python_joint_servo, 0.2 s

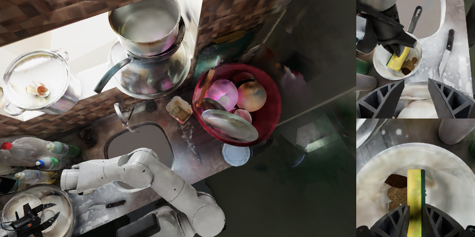R joints -159 116 147 -67 140 46 -11, 331 272 76, 10 26 -96, 93 -37 0, 12. L joints 71 55 -40 -114 -64 -34 -60, 235 374 221, 18 -50 -85, -98 -8 -16, 42. Camera 170 -169 1159, 24 -11 -96, -39 -92 0
right.servo_j([-2.783, 2.019, 2.563, -1.163, 2.448, 0.802, -0.196])
right.gripper.move(0.012)
left.servo_j([1.247, 0.960, -0.704, -1.992, -1.126, -0.597, -1.050])
left.gripper.move(0.042)

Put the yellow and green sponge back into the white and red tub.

right.servo_j([-2.707, 1.952, 2.612, -1.258, 2.448, 0.779, -0.196])
right.gripper.move(0.007)
left.gripper.move(0.044)
